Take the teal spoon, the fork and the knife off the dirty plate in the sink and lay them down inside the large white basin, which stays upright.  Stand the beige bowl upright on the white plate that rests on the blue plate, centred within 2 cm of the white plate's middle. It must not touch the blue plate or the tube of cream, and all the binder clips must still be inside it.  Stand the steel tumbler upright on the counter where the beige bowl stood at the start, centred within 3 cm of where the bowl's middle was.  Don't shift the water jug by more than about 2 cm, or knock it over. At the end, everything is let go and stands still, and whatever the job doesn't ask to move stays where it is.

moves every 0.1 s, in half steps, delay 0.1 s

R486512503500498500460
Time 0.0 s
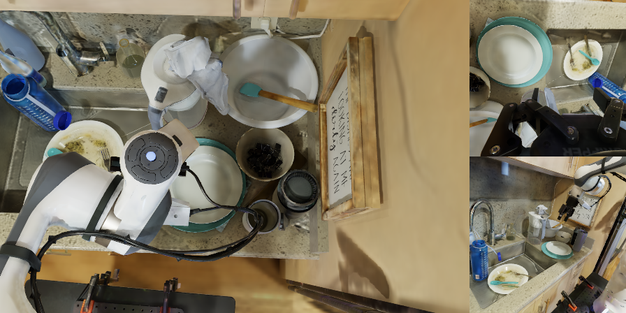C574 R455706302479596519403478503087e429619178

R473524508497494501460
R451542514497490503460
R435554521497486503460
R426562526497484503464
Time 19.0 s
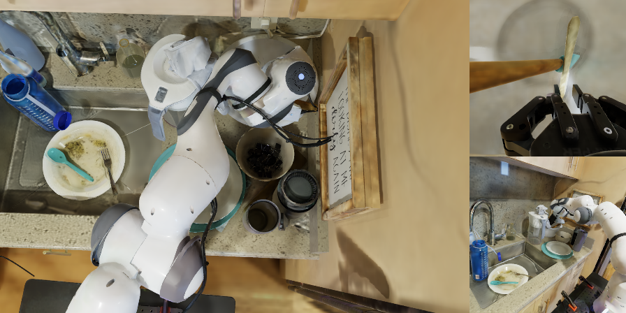C574 R521757383484588544402480505027e462679257

R478390380492490488500
R465414371491488490500
R456442371491486490500
R445464373493484491500
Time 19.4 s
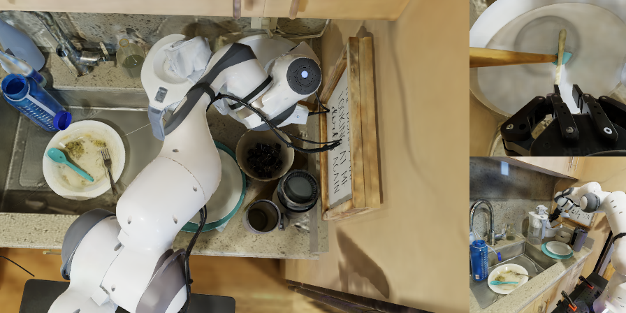C574 R522740372488590543401485504027e457660251

R437476376493482491500
R431480380494482493500
R425484384494480493500
R419486388496480494500
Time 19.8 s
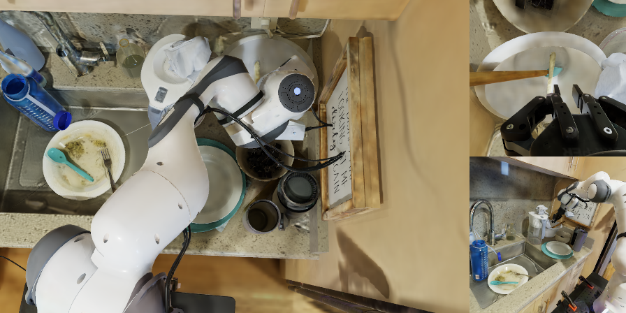C574 R516736357488591540401488498027e451644241

R415488391499480493500
R409494397500478494500
R404498402500478494500
R401500409502478496500
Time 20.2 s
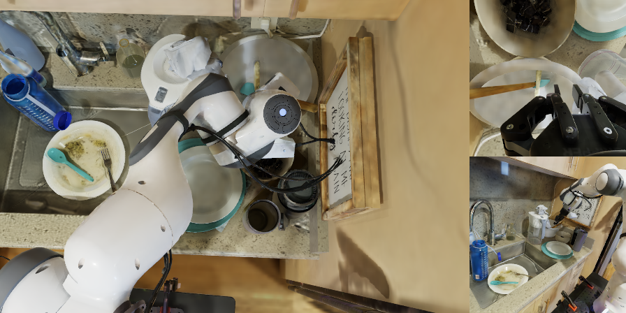C574 R507736345486592538401489491027e446635233

R396504416502478496500
R393506423503478497500
R396508428504478495500
R393510434506478496500
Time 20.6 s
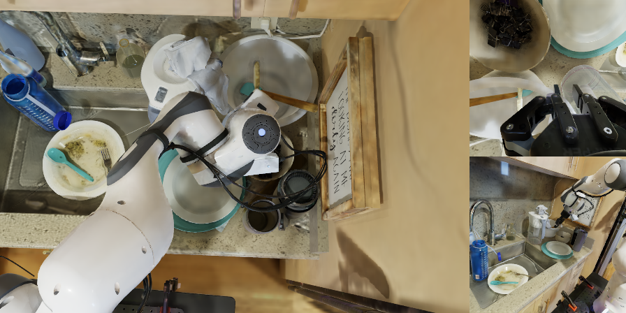C574 R496738336483592536402489484027e442629226

R391512439508478497500
R392512442507478499500
R392516446507478499500
R395516450508478497500
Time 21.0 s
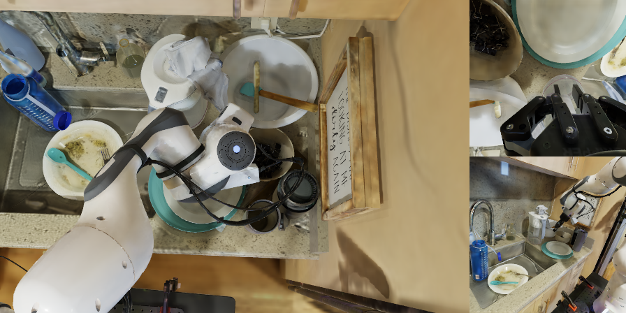C574 R481742328480592535404488474027e437625220

R396518454508478497500
R396520459508478497500
R397522461508478497500
R398522464508480497500
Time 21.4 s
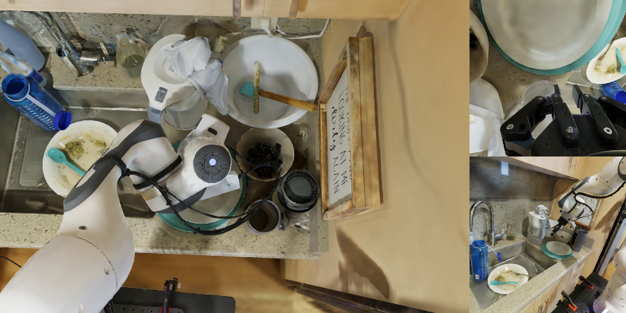C574 R469746325477591534406488467027e434624217

R399524467508480497500
R399524471509480495500
R403526473509478495500
R403528477507478494500
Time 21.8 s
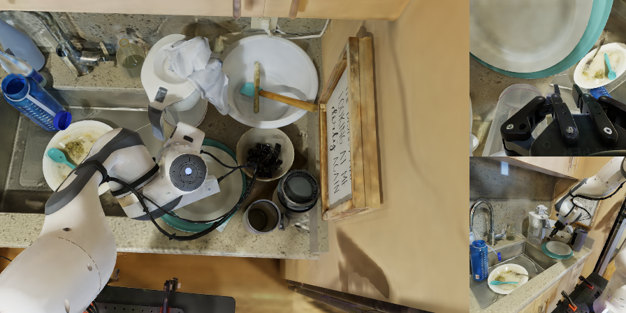C574 R453752321473590534410489458027e431623216

R404530480507478494500
R407530483507478494500
R410536486507478494500
R412542492505478493500
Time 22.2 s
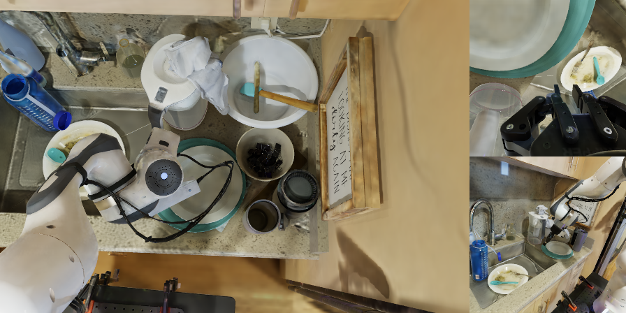C574 R439757320471590532414490450027e429623217

R414546494505478493500
R415550497505478493500
R416552500505480493500
R417552502503480493500
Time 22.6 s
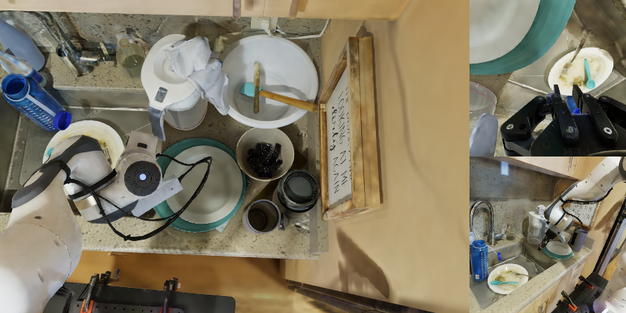C574 R427764319469590530418491443027e426625222

R420552506503478493500
R419554512503478493500
R420554516505480493500
R421556519505480493500
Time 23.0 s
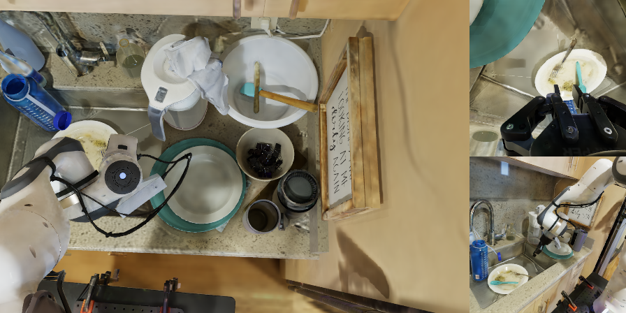C574 R414772319468591527423492436027e424628228

R419558518506480492500
R421558519506480492500
R420560521504480491500
R420562521503480493500
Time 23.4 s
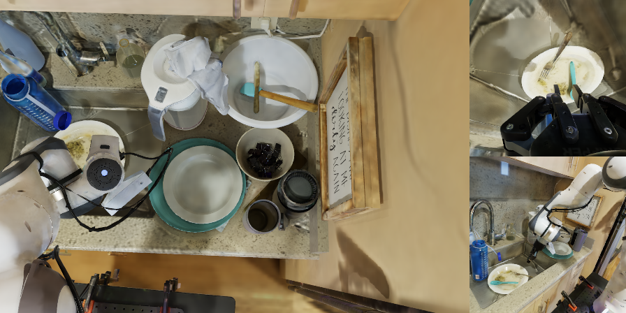C574 R403780320468592525429494430027e421633236

R422562522503480493500
R424564522504478491500
R424564522504478491500
R428562522504480491500
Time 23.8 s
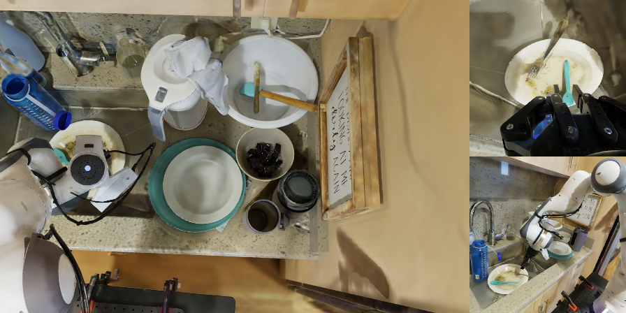C574 R393788322469592522433495426027e418639243

R445546518505482493500
R454540518505484493500
R460532518505486493500
R463528517505486493500
